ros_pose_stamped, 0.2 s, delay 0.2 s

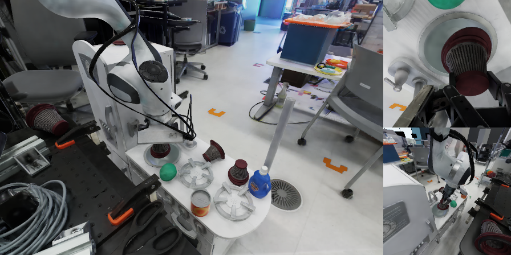R 568 153 111, 21 31 -93, -79 61 2, 46. Camera 232 -334 595, 59 56 -59, 70 -71 3
pose: {position: {x: 0.5680, y: 0.1527, z: 0.1111}, orientation: {x: -0.433, y: 0.880, z: 0.096, w: 0.168}}
gripper: {position: 0.0459}

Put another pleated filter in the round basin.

pose: {position: {x: 0.5865, y: 0.1663, z: 0.0569}, orientation: {x: -0.446, y: 0.873, z: 0.092, w: 0.177}}
gripper: {position: 0.0056}
